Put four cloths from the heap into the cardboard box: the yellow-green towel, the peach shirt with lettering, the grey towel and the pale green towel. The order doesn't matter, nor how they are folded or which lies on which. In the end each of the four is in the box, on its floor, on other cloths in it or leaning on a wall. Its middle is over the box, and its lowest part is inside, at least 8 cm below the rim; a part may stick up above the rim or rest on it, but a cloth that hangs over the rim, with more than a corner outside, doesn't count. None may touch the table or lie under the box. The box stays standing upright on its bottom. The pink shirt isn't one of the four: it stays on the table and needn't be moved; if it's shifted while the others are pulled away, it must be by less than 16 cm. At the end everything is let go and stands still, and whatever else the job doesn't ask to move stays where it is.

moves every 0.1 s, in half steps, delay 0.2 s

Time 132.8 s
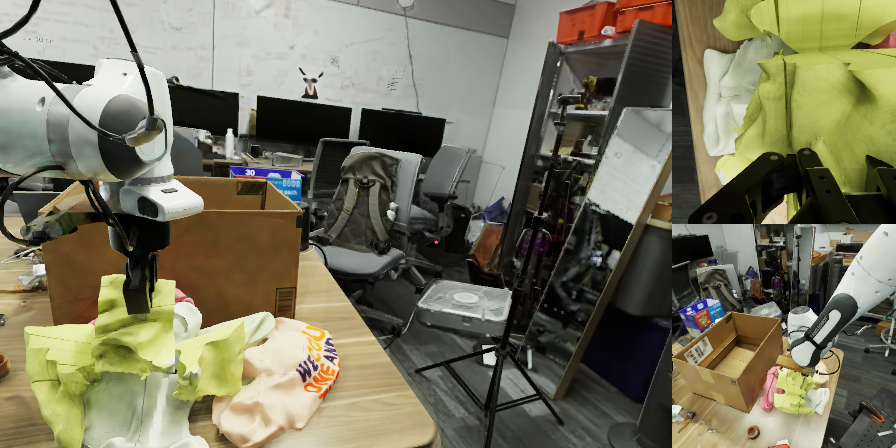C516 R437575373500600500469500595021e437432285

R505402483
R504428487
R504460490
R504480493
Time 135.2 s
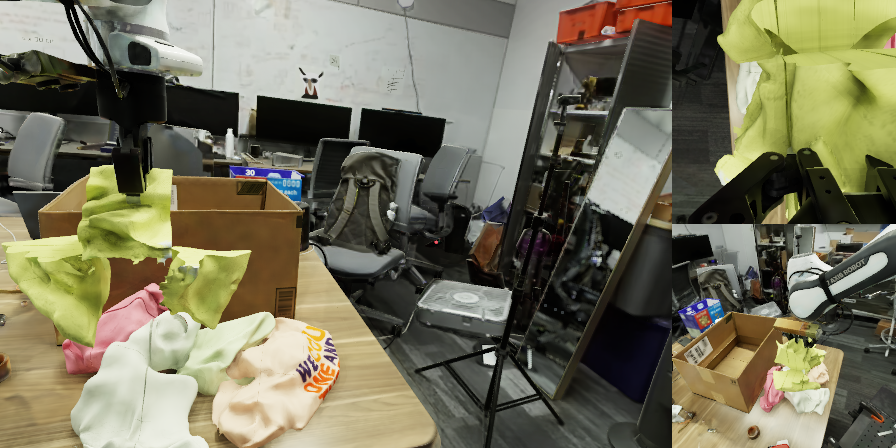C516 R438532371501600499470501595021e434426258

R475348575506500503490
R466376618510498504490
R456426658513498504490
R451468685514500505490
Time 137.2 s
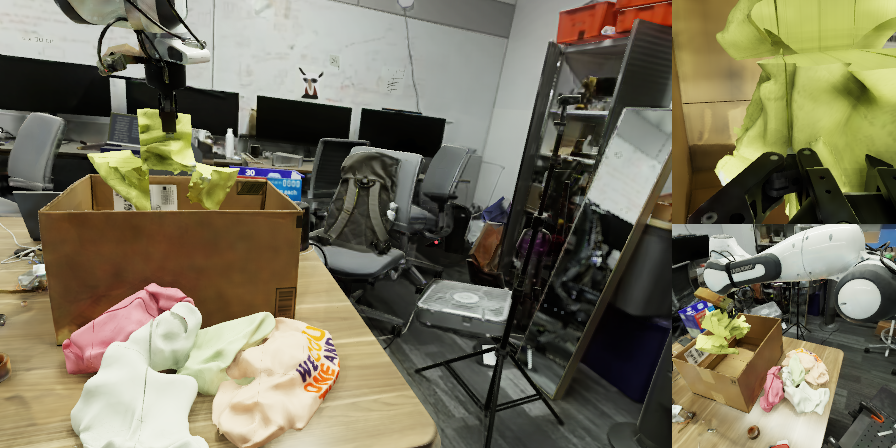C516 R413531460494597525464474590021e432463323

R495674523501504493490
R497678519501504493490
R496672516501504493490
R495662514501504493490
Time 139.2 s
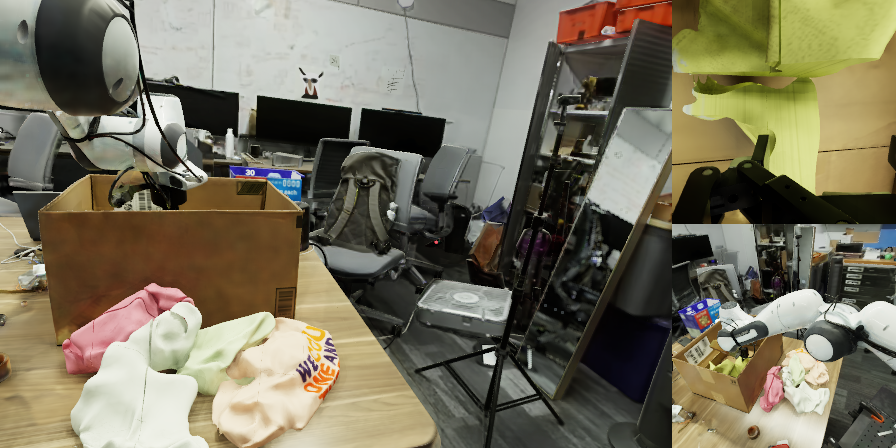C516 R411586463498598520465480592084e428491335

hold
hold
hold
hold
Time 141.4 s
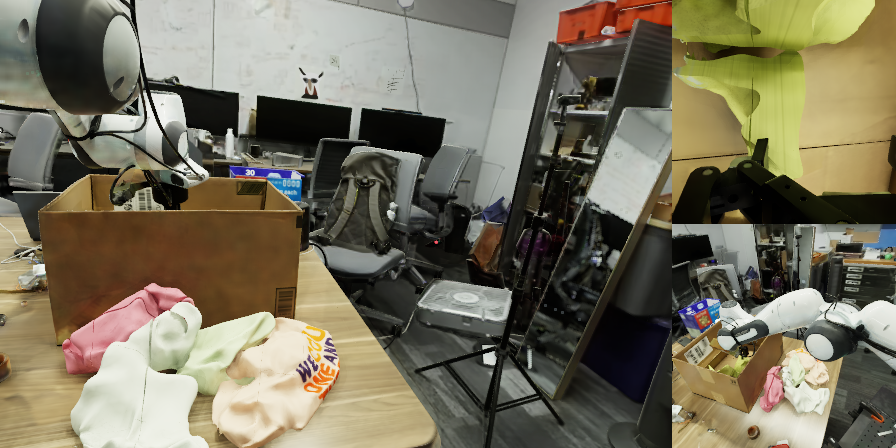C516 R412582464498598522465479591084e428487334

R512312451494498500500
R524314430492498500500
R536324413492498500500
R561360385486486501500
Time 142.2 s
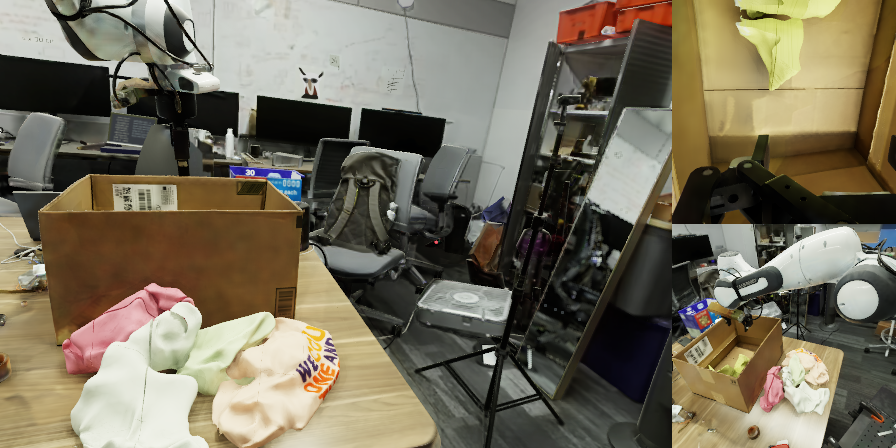C516 R425536450500598519457483589084e434456318

R610502319476458500500
R602526325476456500500
R597546331476456500500
R584582352483468504500
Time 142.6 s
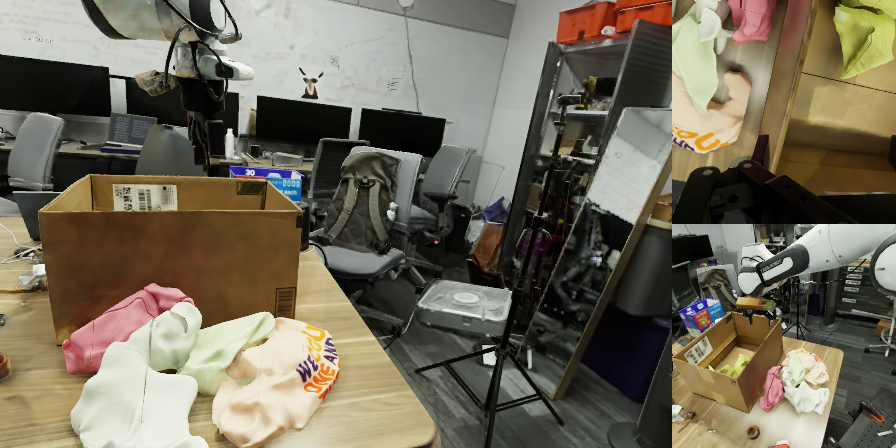C516 R445536428502600507440495580084e440444306

R573610372490480505500
R556634405499490504500
R543646429502494504500
R529632451503496506500
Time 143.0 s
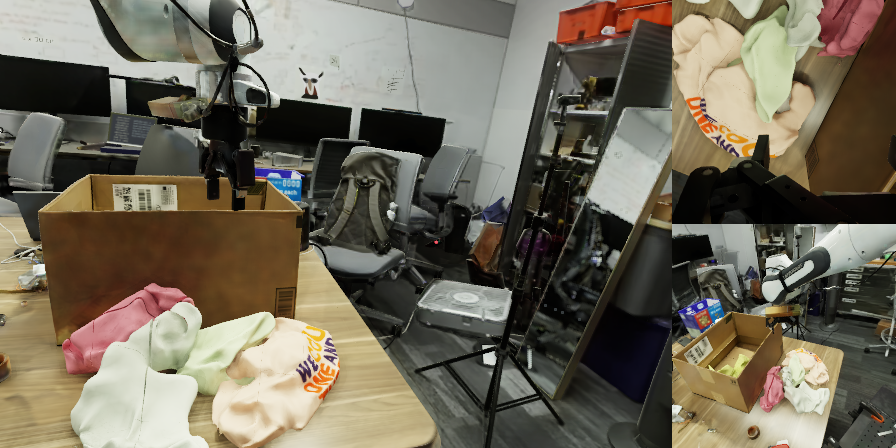C516 R458551408502600498431502572084e443440300

R523616469504496504500
R518584486504498504500
R517560496
R514532505
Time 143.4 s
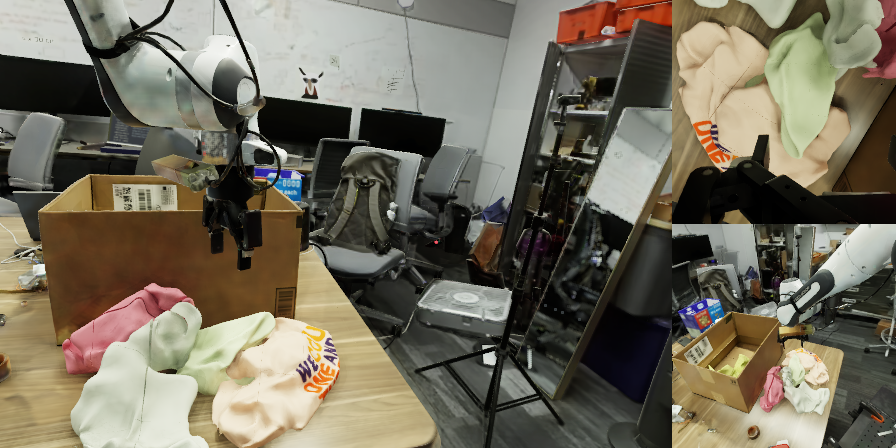C516 R461571399501600498430502572084e445441301

R512512511
R512502514
R509498514
R509498514
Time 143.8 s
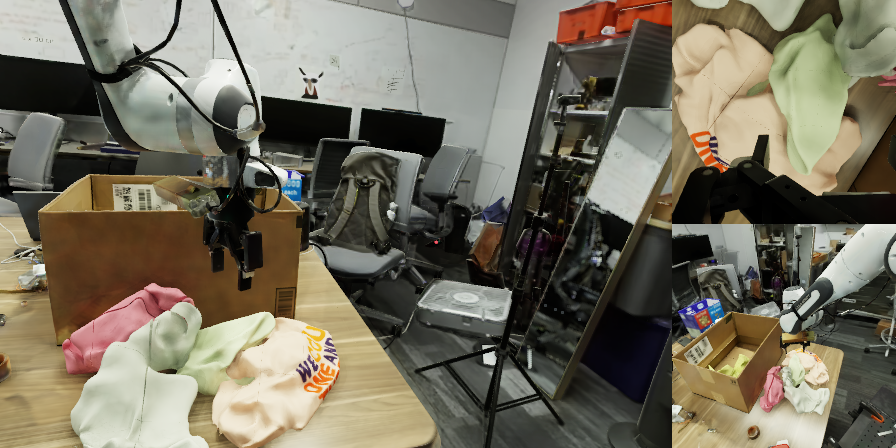C516 R462575398501600498430502572084e446442303

R508498512
R505498510
R500500508
R498500509
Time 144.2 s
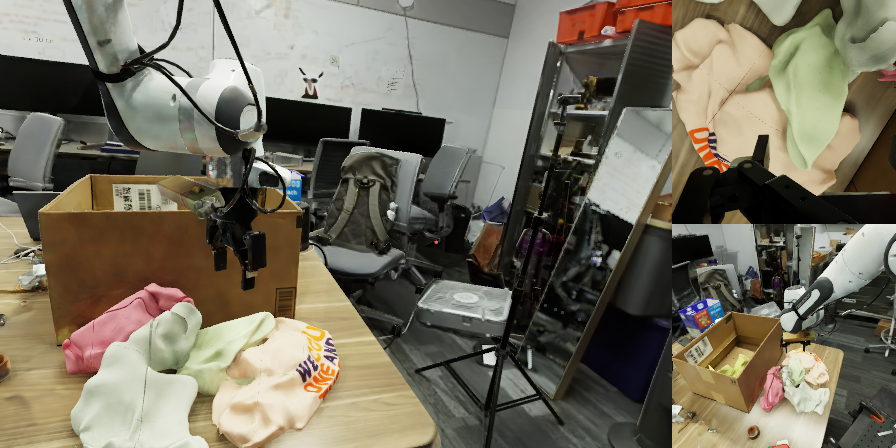C516 R463575399500600500430500571084e446442303

R497502506
R499502504
hold
hold
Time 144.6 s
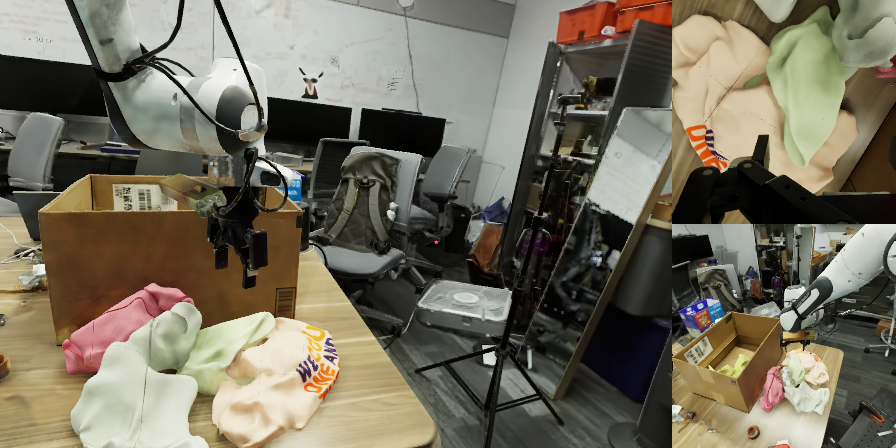C516 R463575400500600500430500571084e446443303

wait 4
R500518497
R500538497
R501574499
R503604503500504500500
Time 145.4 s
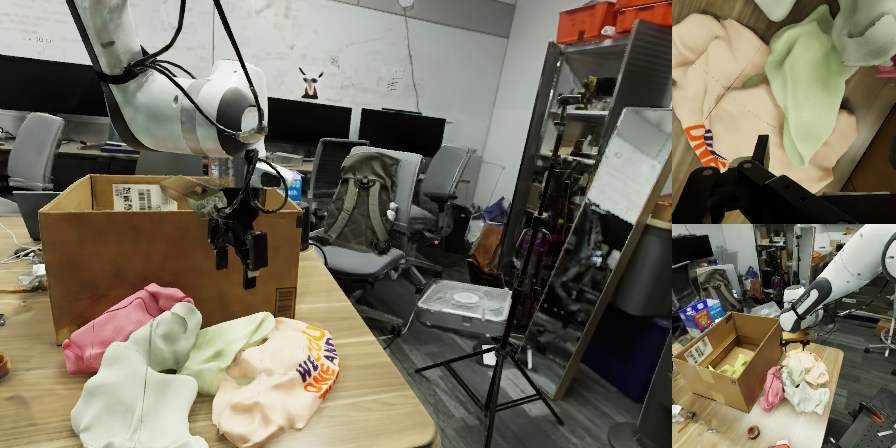C516 R463576400500600500430500571084e446444305

R503616503
R502618504
R500602508
R501586511
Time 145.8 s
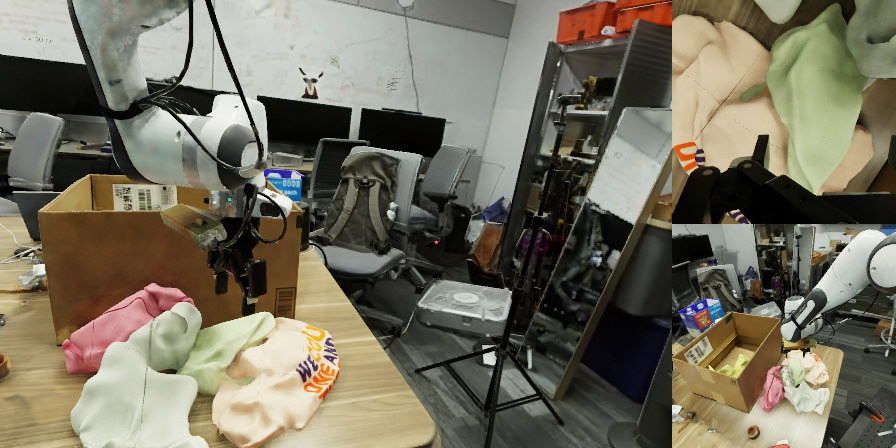C516 R463591399499600499430500572084e448450311

R499564513
R501550511
R499526510504502498460
R499508510504502498460
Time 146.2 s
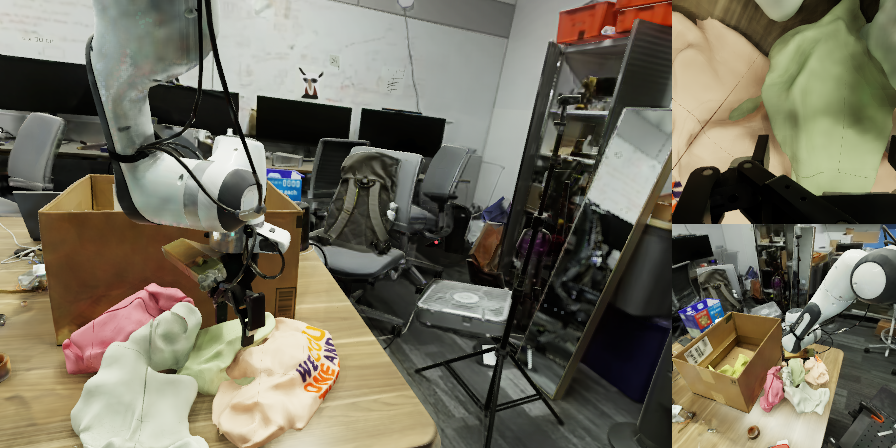C516 R463603399499600498430501572084e449456317

R499496507503502500460
R497490506501502499460
R499490504501502499460
R497490500501502499460
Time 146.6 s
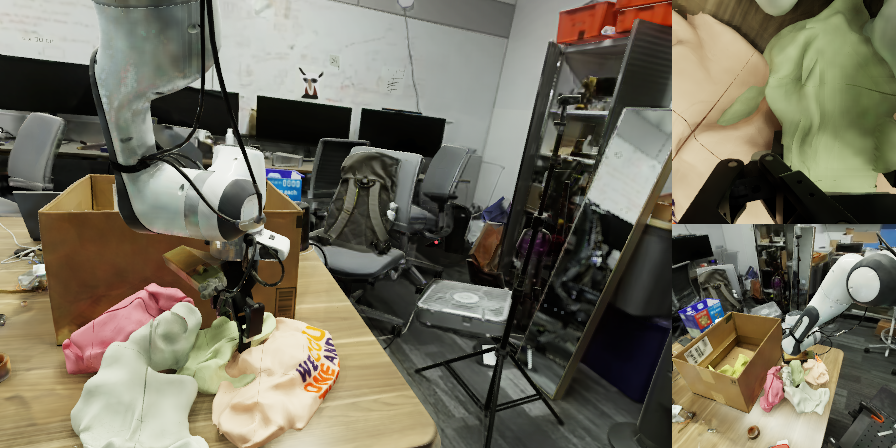C516 R463604400500600499430500572053e449458318

R499490499500502500460
R498492496500502500464
R500492494500502500472
R498492493500502500474
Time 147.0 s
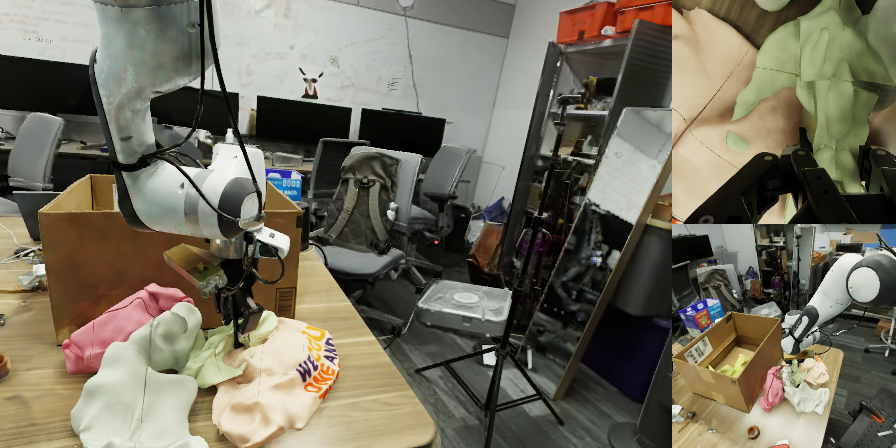C516 R463604401500600500430500571025e449458318

R498492493500502500474
R498492493500502500474
R498492493
R498494493
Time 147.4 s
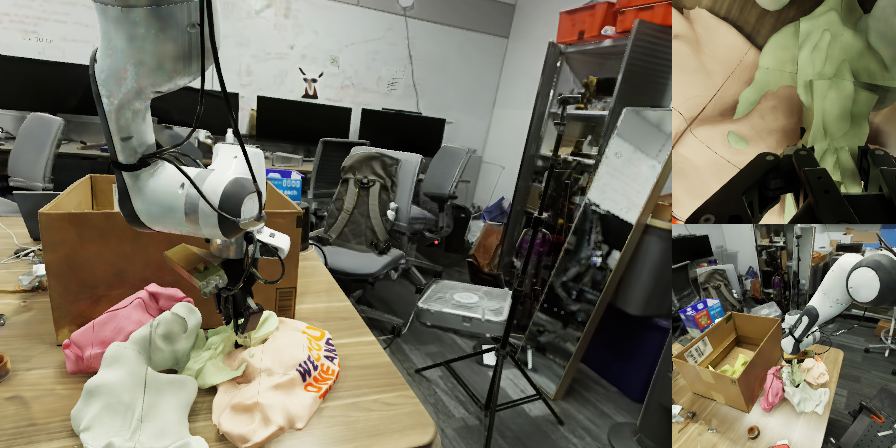C516 R463604401500600500430500571025e449457318

R498494493
R498496493
R498498496
hold
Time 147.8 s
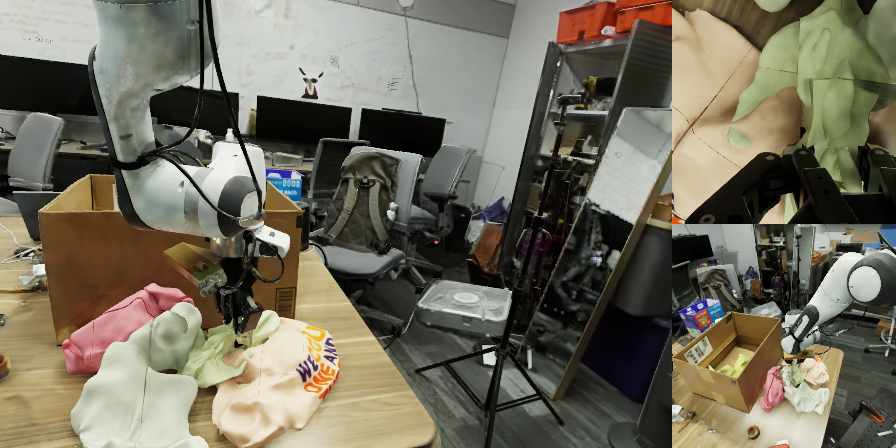C516 R463603400500600500431500572025e448457318

hold
hold
R499478501
R499456501
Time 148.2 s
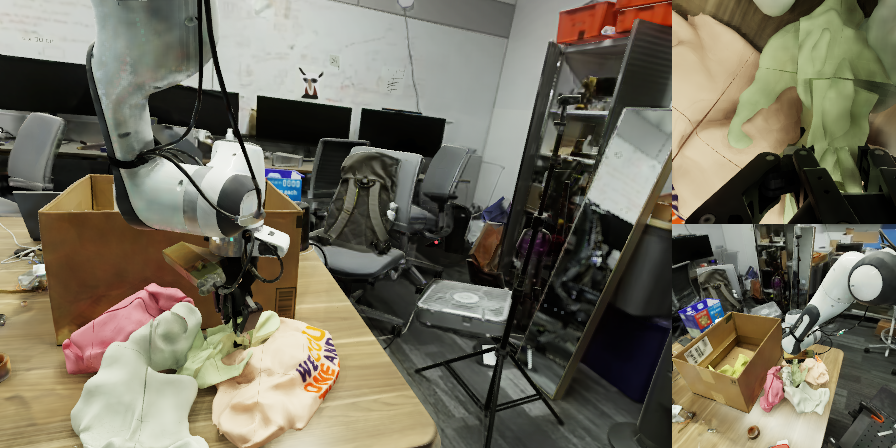C516 R463603400500600500431500572025e448456317

R499426501
R498404496
R497378494
R495362490
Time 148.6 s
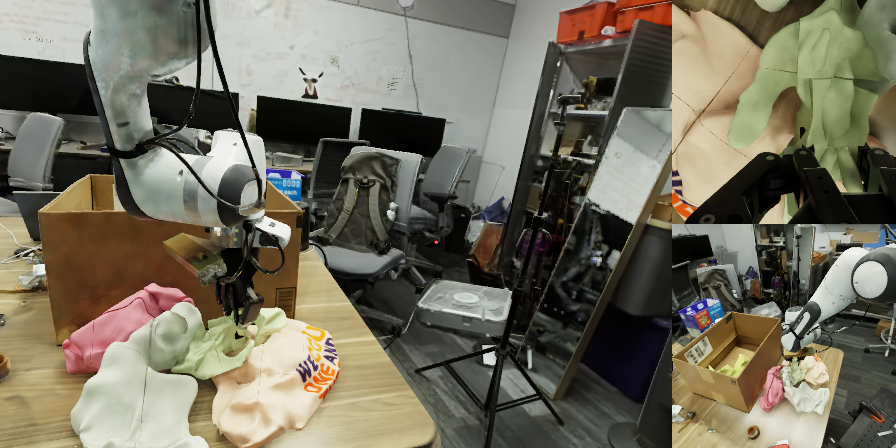C516 R464596401500600501431499572025e448452314

R494364489
R492372488
R492402488
R491428489
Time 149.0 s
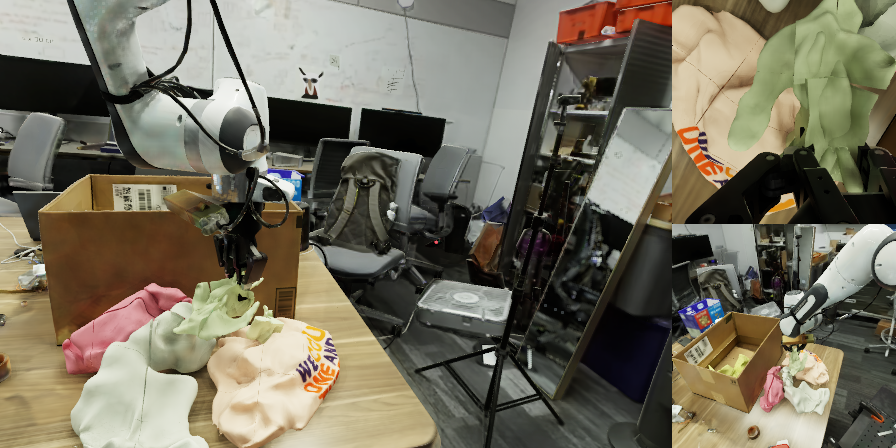C516 R464576401501600501431500572025e446444305

R491462492
R491486495
R491500498
R490504499
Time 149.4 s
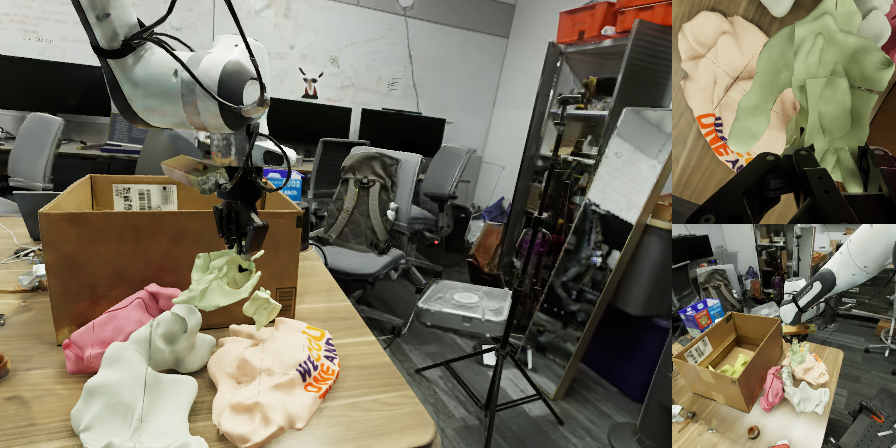C516 R464566400501600501431500572025e445440299

R493502502
R494500503
R499500504
R500500506
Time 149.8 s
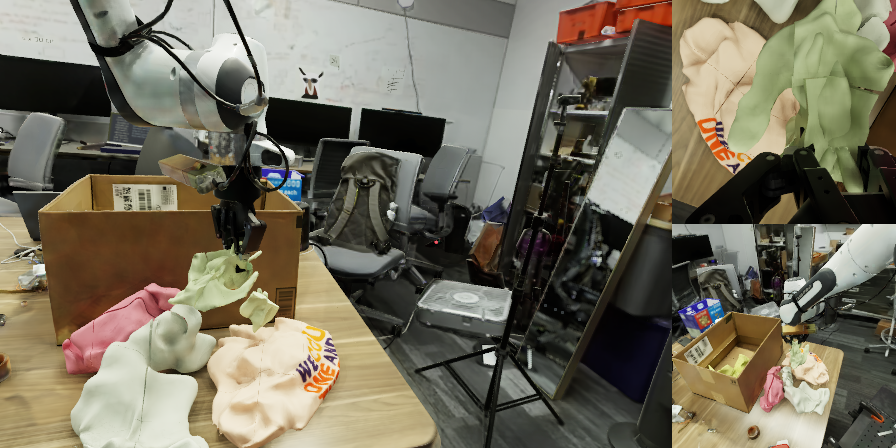C516 R463567400500600500431500573025e445440299

R503500506
R503500506
R503500506
R503500506
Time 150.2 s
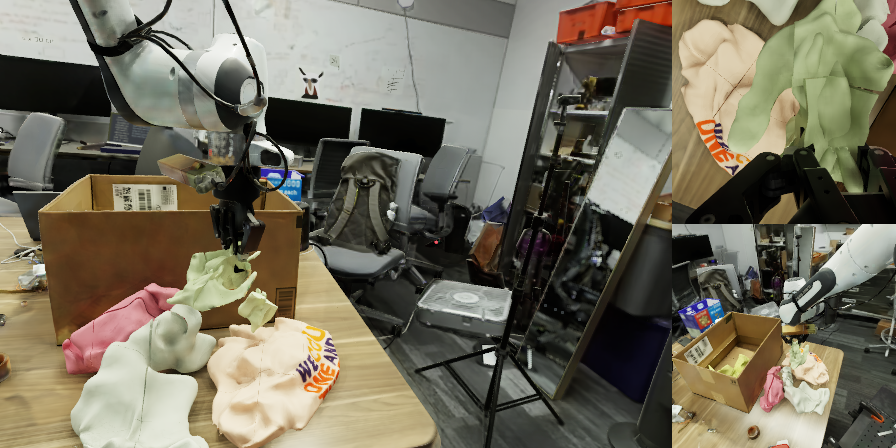C516 R463567400500600500431500572025e445440299

R502502504
R503504503
R501504501
hold
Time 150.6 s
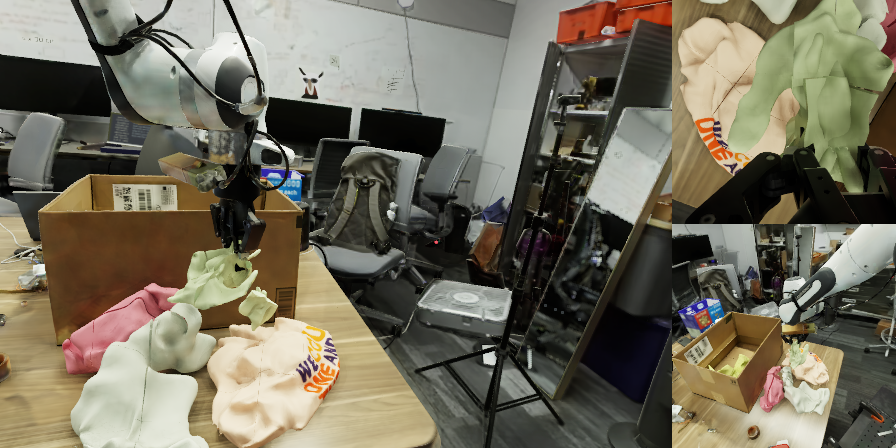C516 R463566400500600500431500572025e445440299

hold
hold
hold
hold
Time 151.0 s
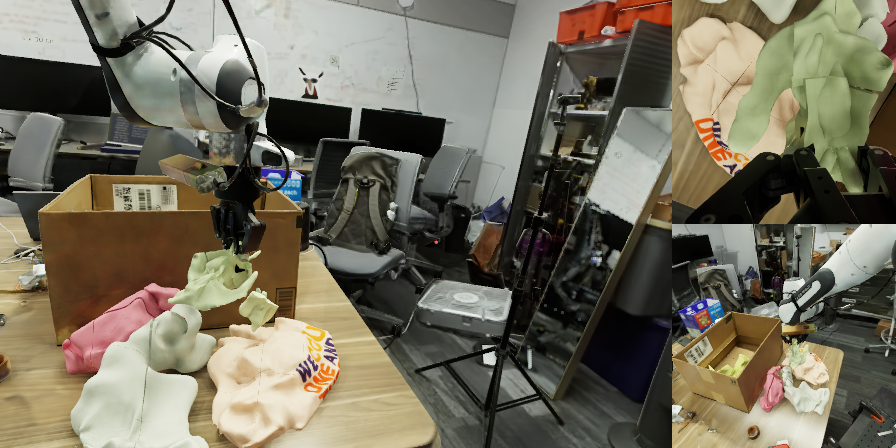C516 R463567400500600500431500572025e444440299

R501474499
R501450499
R501396499
R500350494
R498314493
R495296490
R479298502
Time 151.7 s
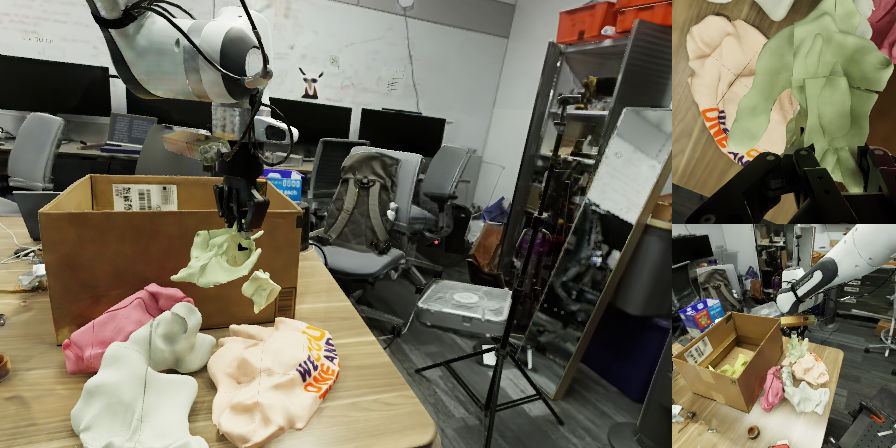C516 R464547402500600499431500572025e443436293

R464308516
R432344551507506501490
R403378582511514502490
R378432610514520505490
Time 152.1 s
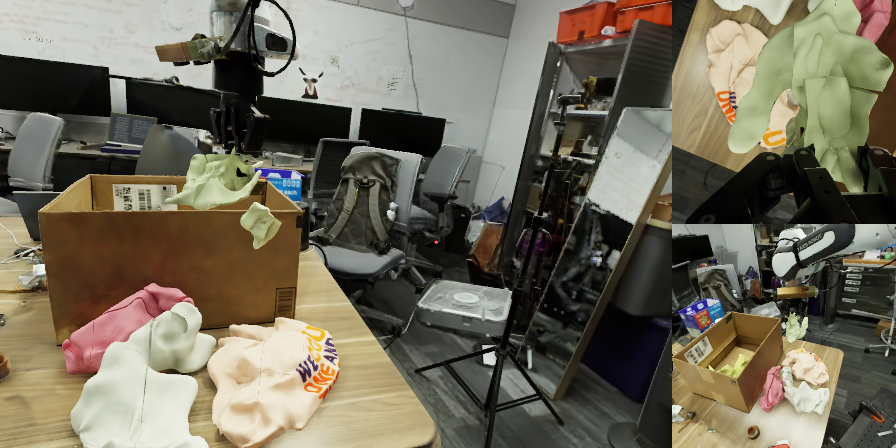C516 R460520404499600501430498571025e441433287

R364470628514522505490
R362498640514524505490
R364510649514524505490
R367512658517526505490
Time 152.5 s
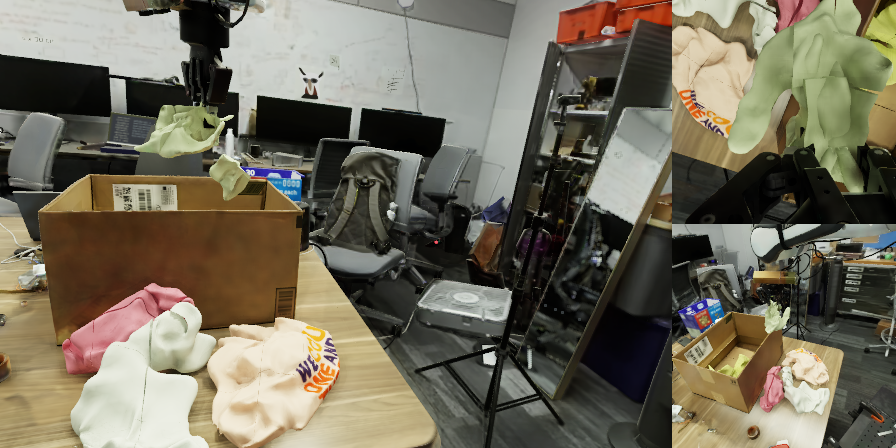C516 R440510418497600509435491576025e438436293

R369508662520526505490
R370520663521526503490
R373532663524526503490
R389570648521524500490
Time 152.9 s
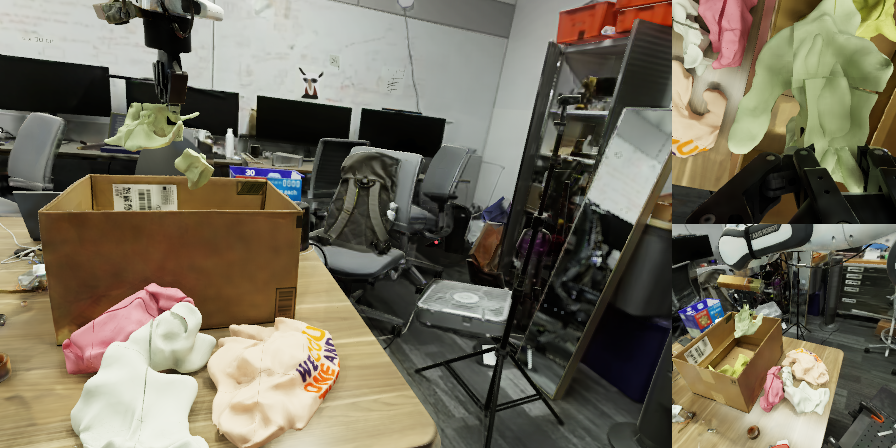C516 R418511437494599516443483580025e433445307

R409602633517520499490
R441636603511516497490
R467654581507512495490
R489664557504510496490
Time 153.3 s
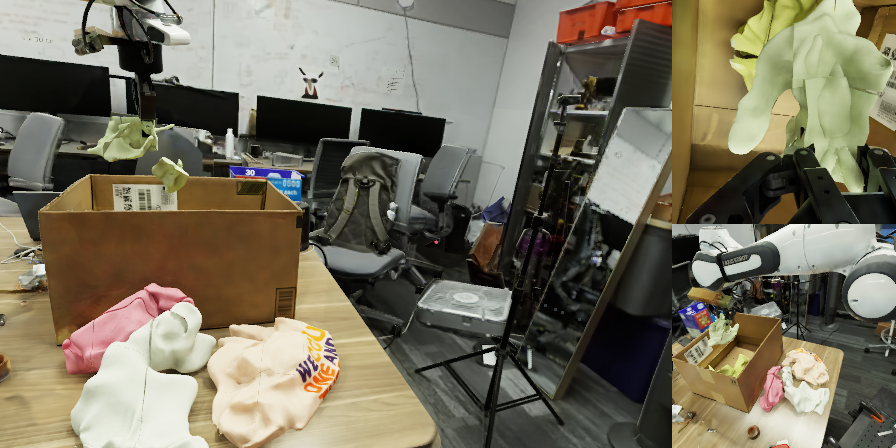C516 R400528454493597522449478583025e426459320

R501664541504508496490
R507662531504508496490
R508660524504508496490
R505654518504508496490
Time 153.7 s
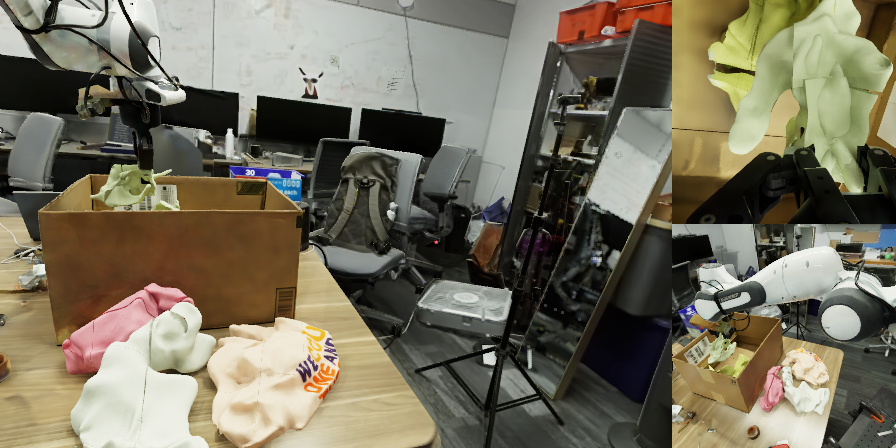C516 R399554458494598519450480584024e424472328

R503650514504506496490
R501628514504506496490
R502610515506506497490
R502580518507506495490
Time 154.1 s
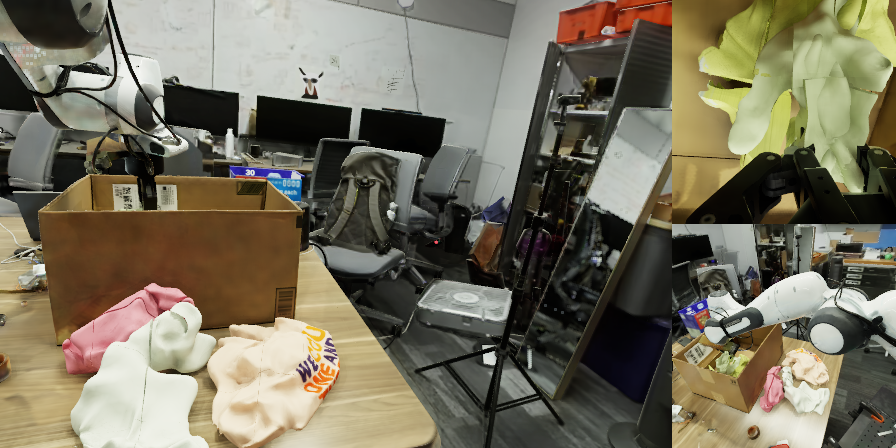C516 R400575458494598518450482585024e424480331

R499572510503506497490
R494566503501506496540
R491560498500504497540
R488556495500504497540
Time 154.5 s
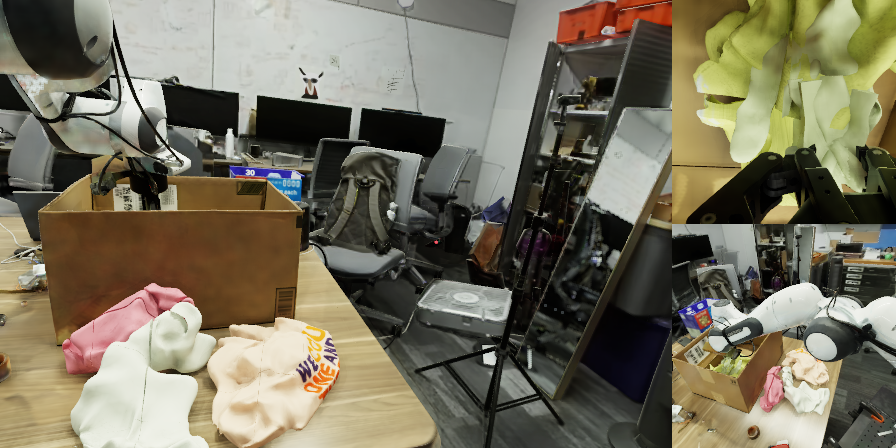C516 R401580461495598520451480585023e423485333

R488550495501504499540
R490542496501504499540
R492532500503504497536
R495520506504506498527
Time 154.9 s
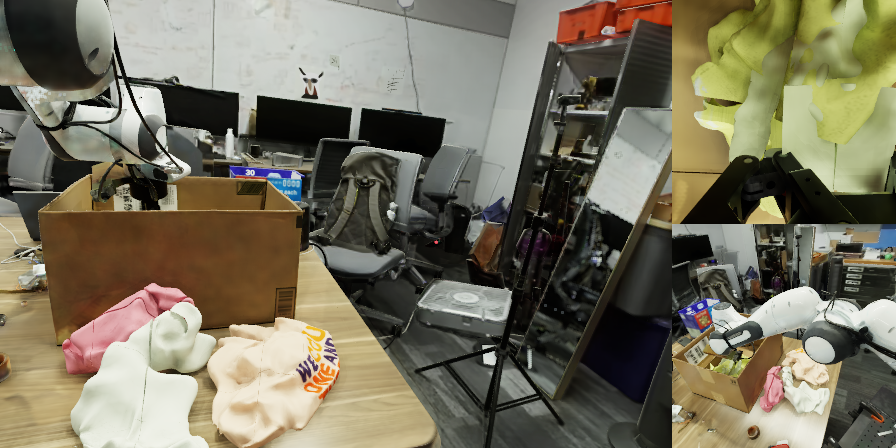C516 R400584459496598518450482585056e423487334

R500506508504506498519
R505496510504504498510
R507490507
R504492504
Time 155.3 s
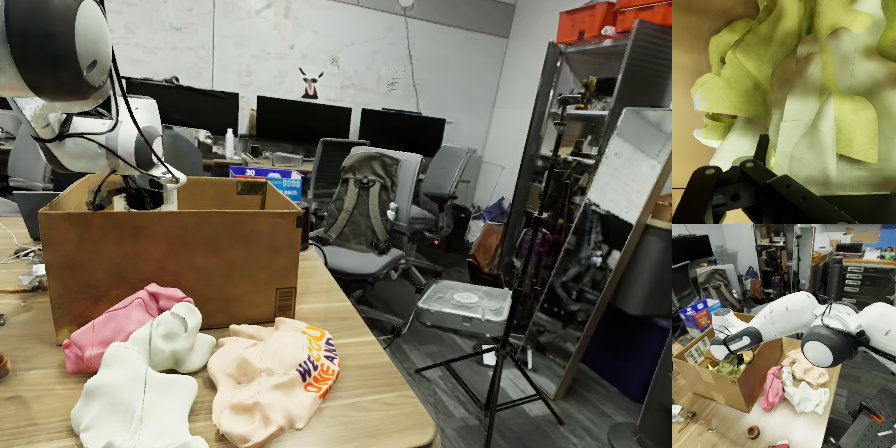C516 R399588460496598519452481586084e422489334

R504494501
R504496498
R503498497
R503498497
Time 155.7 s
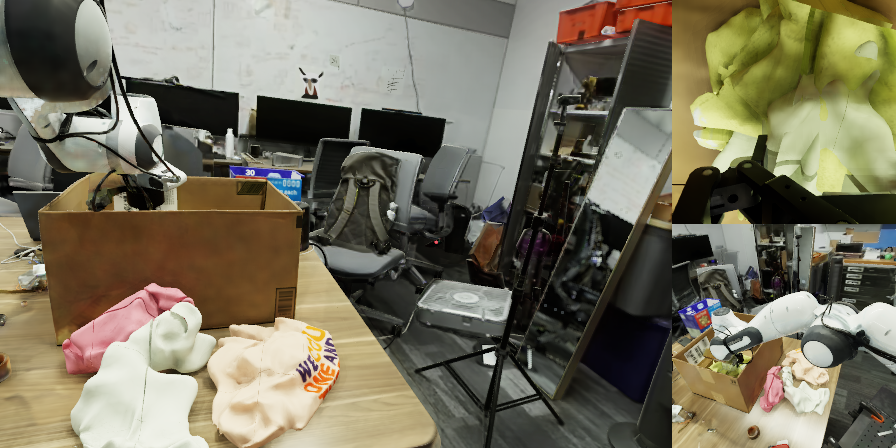C516 R399587460497598521452480586084e422489334

R501498496
R501498496
hold
hold
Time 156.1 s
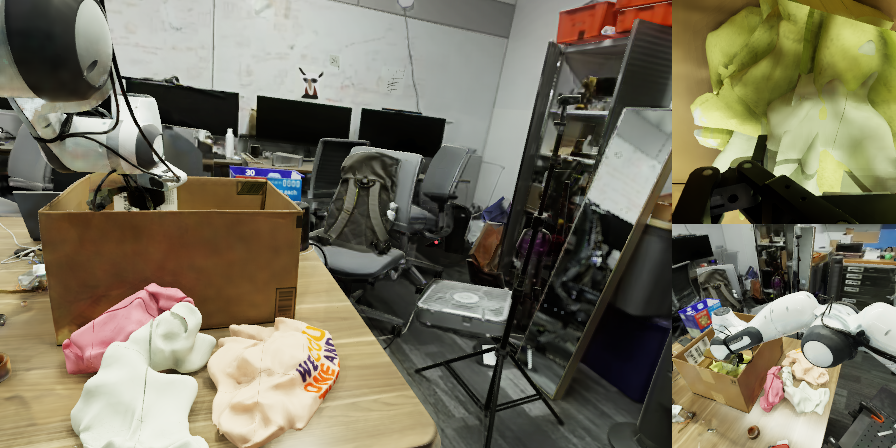C516 R400587460497598521453480586084e422489334

hold
R500500497
R500500494
R500500494
R500500494
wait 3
R500476497
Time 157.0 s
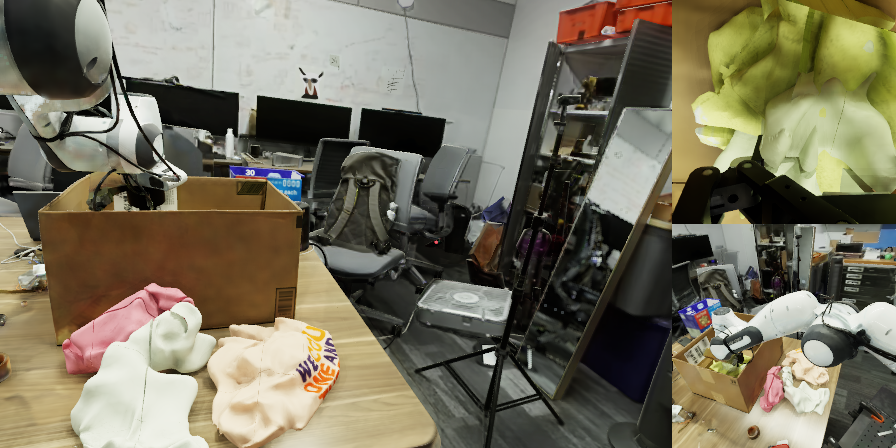C516 R400587460497598520453481586084e422488334

R503452494
R504400487
R507358477
R510326466
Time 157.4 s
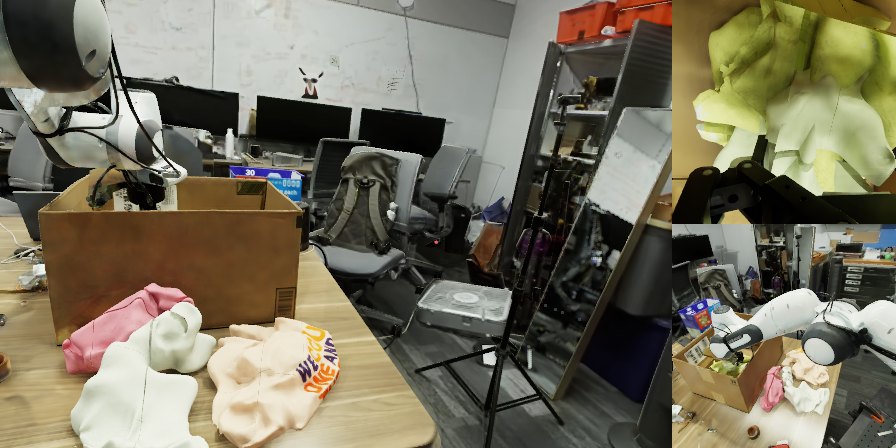C516 R400582461497598522453479586084e423484332

R513308455
R524314432494500500500
R536326413494498500500
R556366376486492498500
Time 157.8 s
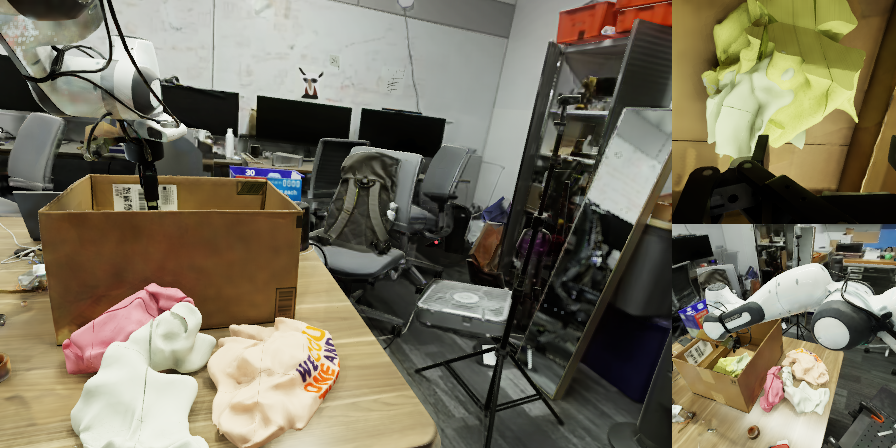C516 R401554458497597523453478585084e424469326

R573400345479486497500
R588444320473482497500
R594474310473482497500
R592508307473480500500
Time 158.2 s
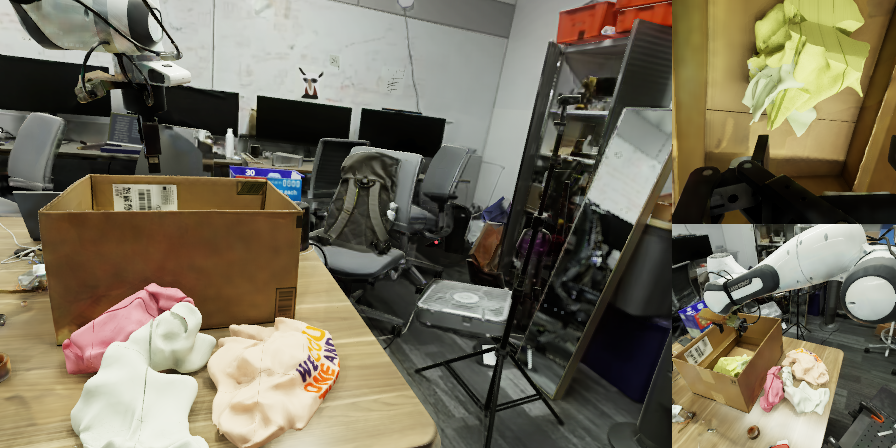C516 R411535442499599517449485585084e428451313

R589528308473480500500
R578564322479484502500
R569592338485486502500
R552622374493490505500
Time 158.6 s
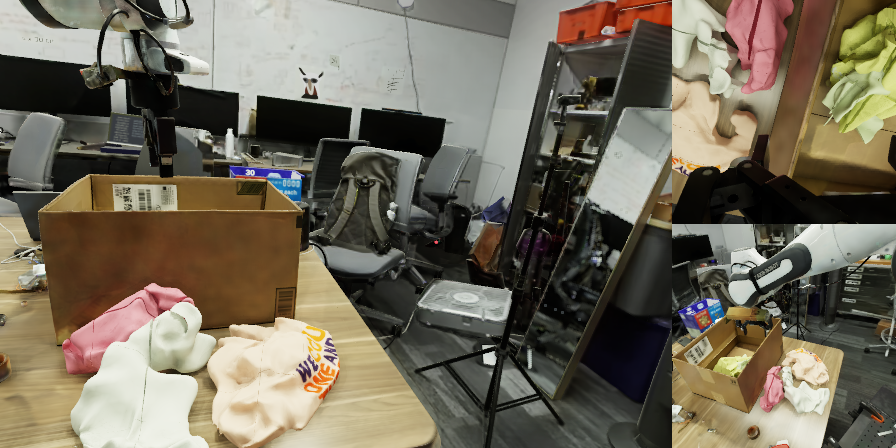C516 R427538415502600503442499582084e433439299

R541644405500494506500
R527638438503496506500
R519624461506498505500
R512590487506498505500
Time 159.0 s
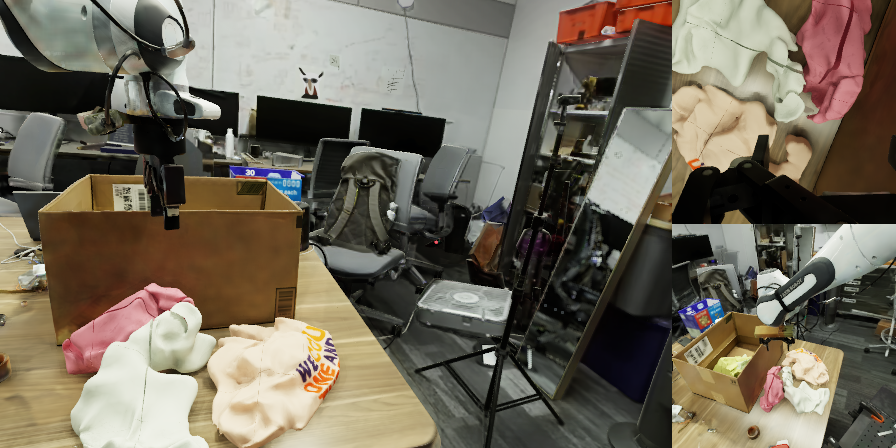C516 R435558396502600498440503580084e435435293

R509566502504498504500
R505536518504498504500
R503516527504500504500
R501506531504500504500
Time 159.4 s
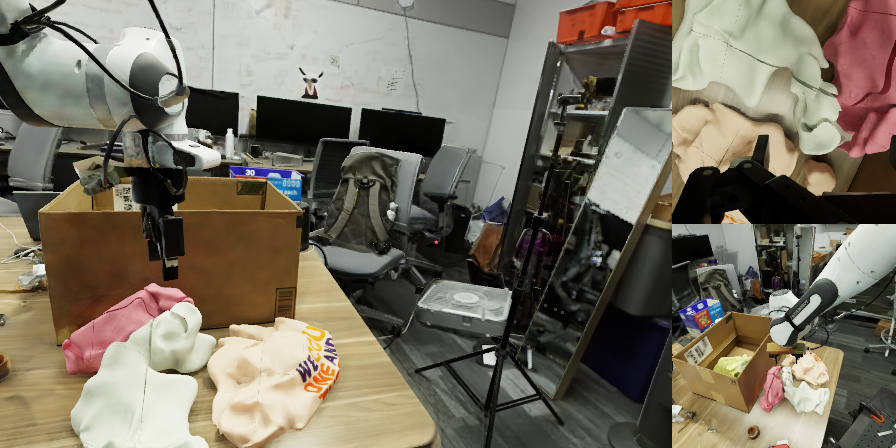C516 R437571390502600498439503579084e436436294

R501502531504500504500
R501502531504500504500
R501502531504500504500
R501502528
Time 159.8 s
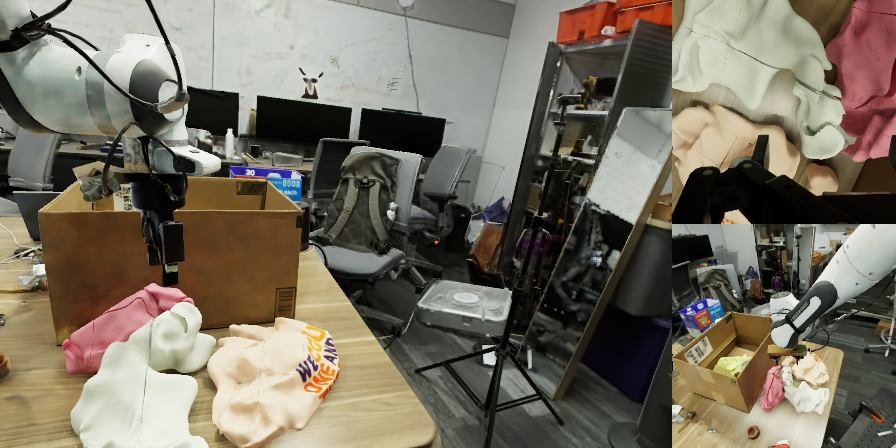C516 R437571390501600498439502579084e436436295

R500502524
R499504518
R499502510
R499502504
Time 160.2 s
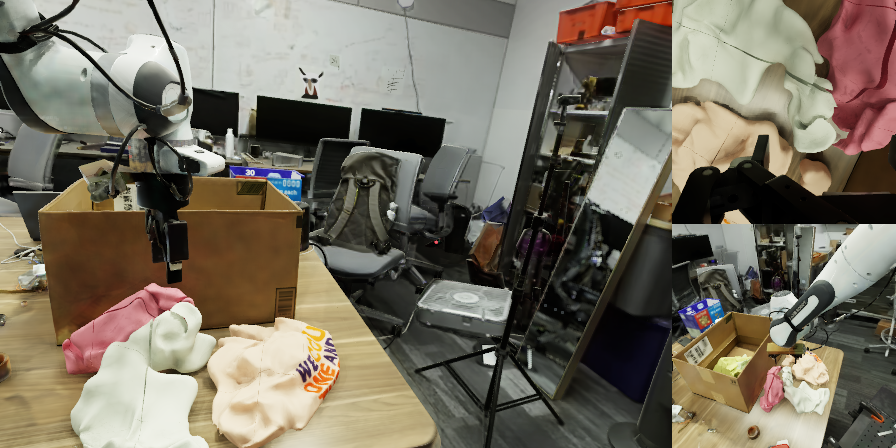C516 R437571393500600500439500579084e436437296

hold
R500498497
R498496496
R498496496
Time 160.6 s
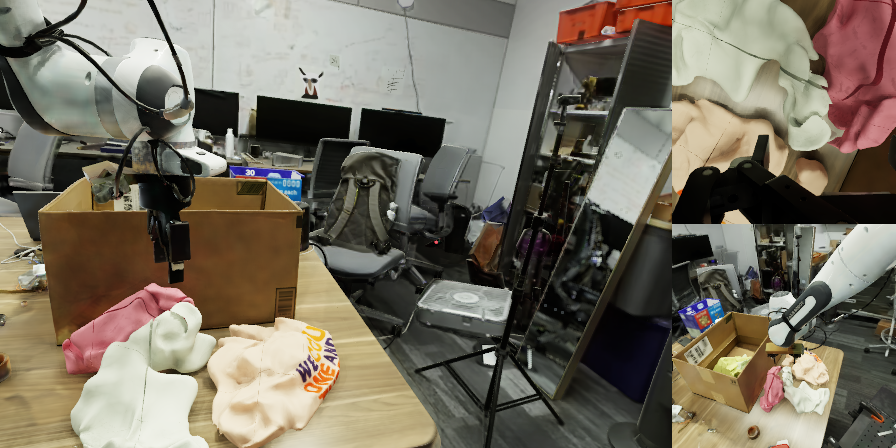C516 R437571394500600500439500579084e436438297

R498496496
R498496496
R498496496
R498496496
R498496496
R498496496
R498498496
R500498494
R500498494
R500500494
R500500494
R500500494
R500500494
R501500496
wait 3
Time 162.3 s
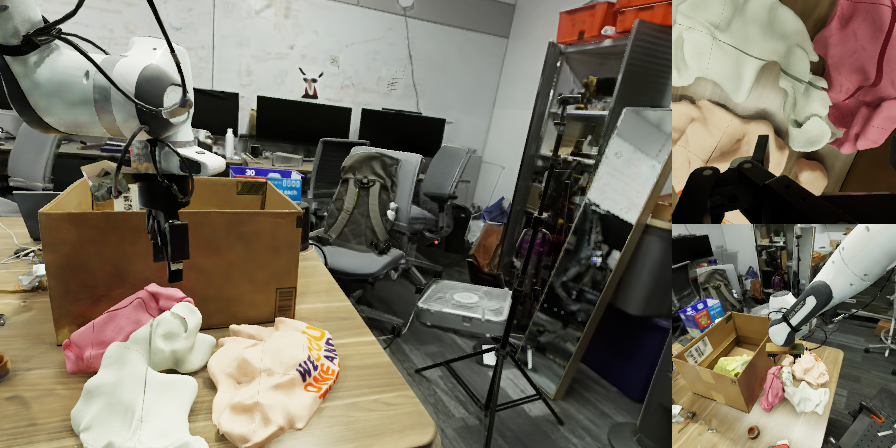C516 R437571394500600500439500579084e436438297

hold
R503520500500502500491
R506540500500502500491
R508576500500504500481
R510608507503506500488
R508626512504506501490
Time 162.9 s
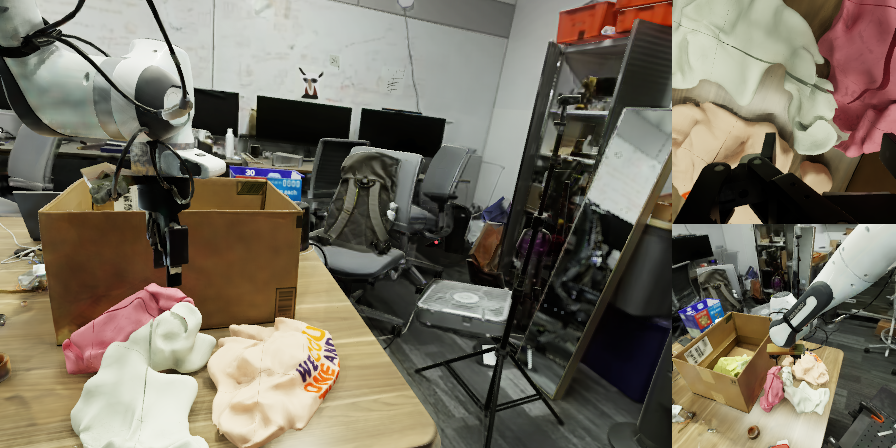C516 R437574391500600498439502580073e436439299

R504630517506504500500
R501616520
R500602521
R500580524
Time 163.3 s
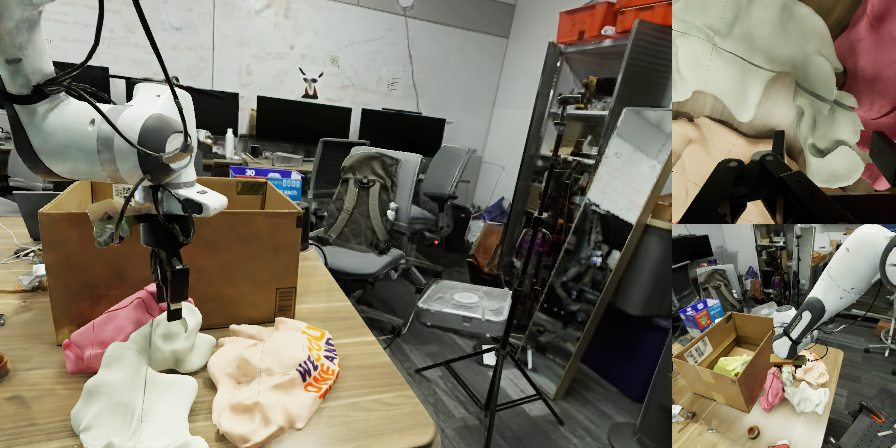C516 R438592390500600498440502580062e436444307

R500564527
R500542530504502501460
R500528530504502501460
R501516528506502500460
